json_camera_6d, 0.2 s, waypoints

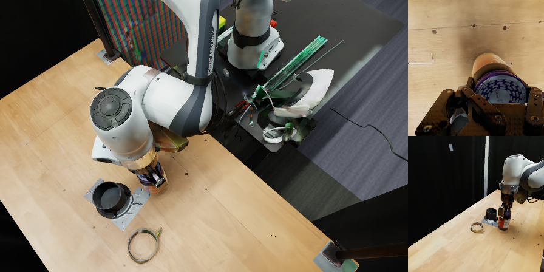R -146 106 716, -1 44 90, 66 67 -33, 71. Camera 785, 1 -45 -89
{"arm": {"position": [-0.146, 0.106, 0.716], "rotation": [0.749, -0.592, 0.298, 0.663, 0.674, -0.327], "gripper": 0.071}}

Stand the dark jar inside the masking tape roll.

{"arm": {"position": [-0.143, 0.084, 0.675], "rotation": [0.748, -0.595, 0.293, 0.663, 0.671, -0.330], "gripper": 0.031}}
